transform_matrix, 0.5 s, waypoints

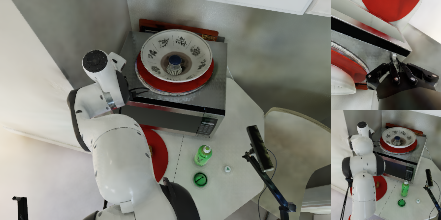R 799 147 320, 42 5 -91, -13 99 0, 11. Camera 252 -11 1028, 49 -7 -87, -13 -99 0
matrix: -0.899 -0.126 0.420 0.799 -0.115 0.992 0.051 0.147 -0.423 -0.002 -0.906 0.320; gripper: 0.011

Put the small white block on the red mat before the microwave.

matrix: -0.897 -0.153 0.415 0.725 -0.139 0.988 0.063 0.160 -0.419 -0.001 -0.908 0.358; gripper: 0.000
